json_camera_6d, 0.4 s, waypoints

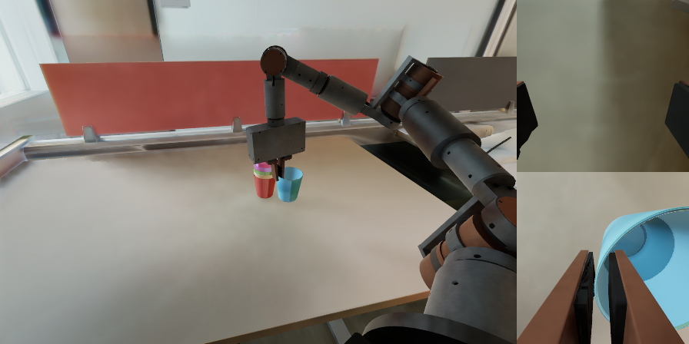R 54 7 676, 7 86 50, 92 -25 30, 7. L -625 862 398, -31 66 68, 80 -21 57, 72. Base. Head -36 29. Camera 476, 0 -87 -49
{"right": {"position": [0.054, 0.007, 0.676], "rotation": [-0.385, -0.435, 0.814, 0.920, -0.252, 0.301], "gripper": 0.007}, "left": {"position": [-0.625, 0.862, 0.398], "rotation": [-0.515, -0.721, 0.464, 0.798, -0.206, 0.566], "gripper": 0.072}, "base": [0.000, 0.000, 0.000], "head": [-0.628, 0.501]}

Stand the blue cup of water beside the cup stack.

{"right": {"position": [0.009, 0.017, 0.633], "rotation": [-0.481, -0.411, 0.774, 0.874, -0.301, 0.382], "gripper": 0.000}, "left": {"position": [-0.625, 0.862, 0.398], "rotation": [-0.515, -0.720, 0.465, 0.799, -0.206, 0.566], "gripper": 0.071}, "base": [0.000, 0.000, 0.006], "head": [-0.626, 0.498]}
